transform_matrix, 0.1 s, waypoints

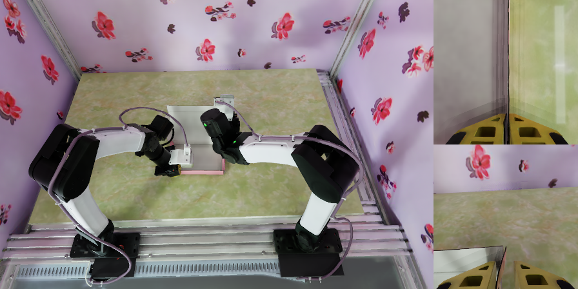R 390 -65 172, 95 -6 -32, -6 -100 1, 12. L 244 99 21, -4 -41 -91, -100 3 3, 1. Camera -181 -34 848, 54 0 -84, -2 -100 -1
right matrix: 0.321 -0.058 0.945 0.390 -0.005 -0.998 -0.059 -0.065 0.947 0.014 -0.320 0.172; gripper: 0.012
left matrix: -0.012 -0.999 -0.039 0.244 -0.910 0.027 -0.414 0.099 0.414 0.030 -0.910 0.021; gripper: 0.001

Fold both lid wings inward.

right matrix: 0.323 -0.069 0.944 0.388 0.000 -0.997 -0.073 -0.065 0.946 0.024 -0.323 0.172; gripper: 0.000
left matrix: -0.016 -0.999 -0.041 0.244 -0.912 0.032 -0.410 0.099 0.410 0.030 -0.911 0.021; gripper: 0.000
